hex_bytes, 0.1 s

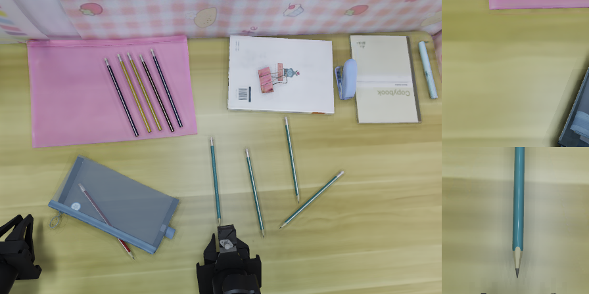R 39 571 -71, -7 81 59, 99 0 12, 29. L -313 555 -37, -4 65 76, 100 0 4, 14. Camera 624, 6 98 18, 100 -6 0

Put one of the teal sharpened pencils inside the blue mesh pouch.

83A8068917FA7F2808B43800800800800800800DB7
